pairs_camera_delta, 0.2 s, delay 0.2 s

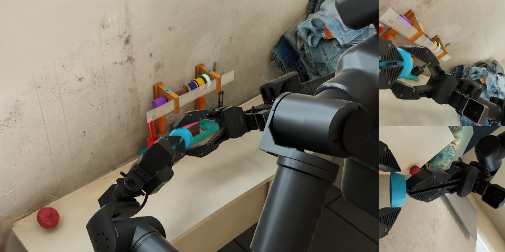R -23 34 1197, -90 31 -31, -28 -95 -13, 59. L -29 42 1162, 38 -40 83, 72 70 1, 6. Camera 904, 0 -79 -61

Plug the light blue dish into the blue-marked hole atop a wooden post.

R: position x=+0 y=+0 z=-1 rotation rx=-0.1 ry=-0.1 rz=+0.0 grip=-19 | L: position x=+1 y=+0 z=+0 rotation rx=+0.4 ry=+0.0 rz=+0.0 grip=+17
